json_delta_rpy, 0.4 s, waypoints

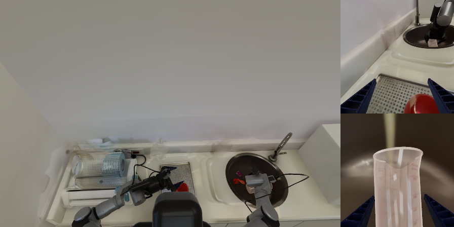R 410 -631 -110, 23 -47 -85, -97 -21 -15, 84. L 397 -49 149, 44 -86 -25, -90 -42 -12, 89. Camera -86 -21 1191, 69 1 -72, -2 -100 -3

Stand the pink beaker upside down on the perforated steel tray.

{"right": {"position": {"x": 3.2, "y": 0.8, "z": -5.6}, "rotation": {"roll": 0.1, "pitch": -0.4, "yaw": 0.0}, "grip": 0.75}, "left": {"position": {"x": 0.0, "y": -0.1, "z": 0.3}, "rotation": {"roll": 0.1, "pitch": 0.0, "yaw": 0.0}, "grip": 0.85}}
